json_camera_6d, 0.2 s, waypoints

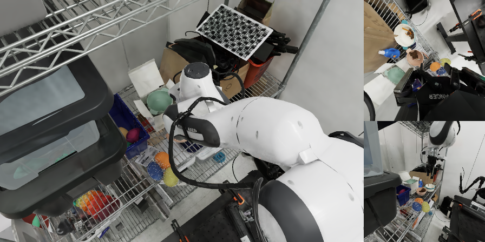R 32 28 993, -2 47 88, 1 88 -47, 71. Camera 1098, 1 -53 -85
{"arm": {"position": [0.032, 0.028, 0.993], "rotation": [1.000, 0.000, 0.022, 0.011, 0.880, -0.474], "gripper": 0.071}}

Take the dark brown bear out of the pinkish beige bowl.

{"arm": {"position": [0.017, 0.016, 1.034], "rotation": [0.994, -0.073, 0.081, 0.102, 0.883, -0.458], "gripper": 0.065}}
